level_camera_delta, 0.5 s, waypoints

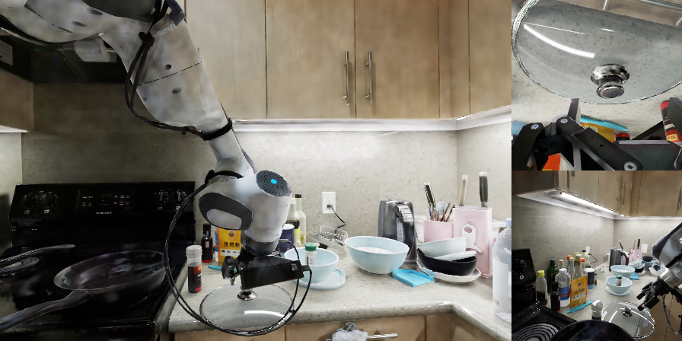R -26 296 665, -17 79 59, -95 3 -31, 87. Camera 387, 0 1 100, 100 2 0

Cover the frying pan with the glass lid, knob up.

R492553555504501504499
